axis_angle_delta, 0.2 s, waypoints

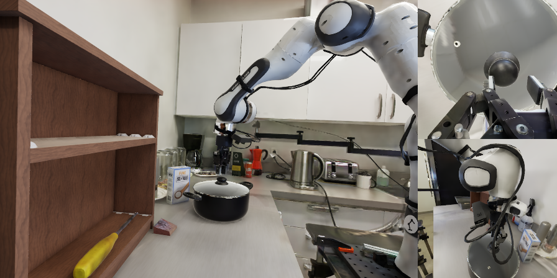R 535 -340 176, 4 0 -100, 33 94 1, 49. Camera 424 530 354, 19 -98 -4, -98 -20 5

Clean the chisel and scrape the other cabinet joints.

position: -0.6 5.0 2.5; rotation: -0.05 -0.45 -0.89 7.1
